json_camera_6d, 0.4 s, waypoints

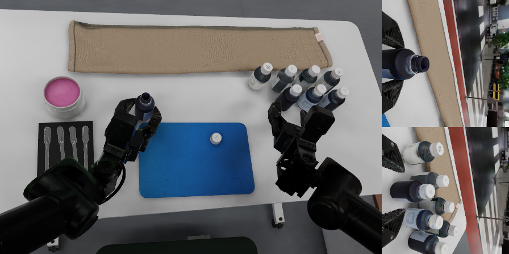R 267 -53 923, 18 -60 78, 94 35 5, 60. L -117 -56 880, 24 -65 72, 92 39 4, 48. Camera 855, 18 -37 -91
{"right": {"position": [0.267, -0.053, 0.923], "rotation": [0.303, -0.721, -0.623, 0.936, 0.349, 0.052], "gripper": 0.060}, "left": {"position": [-0.117, -0.056, 0.880], "rotation": [0.302, -0.658, -0.690, 0.922, 0.386, 0.036], "gripper": 0.048}}

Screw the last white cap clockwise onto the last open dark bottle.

{"right": {"position": [0.267, -0.052, 0.923], "rotation": [0.303, -0.721, -0.623, 0.936, 0.349, 0.052], "gripper": 0.060}, "left": {"position": [-0.105, -0.053, 0.890], "rotation": [0.299, -0.657, -0.692, 0.921, 0.388, 0.030], "gripper": 0.030}}
